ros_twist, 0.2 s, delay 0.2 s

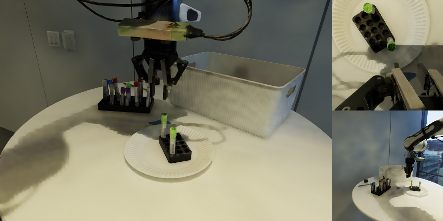R 428 -137 137, -1 2 -100, -13 99 2, 30. Camera -57 -355 346, 83 34 -44, 39 -92 3

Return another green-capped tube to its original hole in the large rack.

twist: {linear: {x: -0.016, y: -0.019, z: -0.008}, angular: {x: 0.00, y: 0.00, z: 0.00}}
gripper: {position: 0.030}
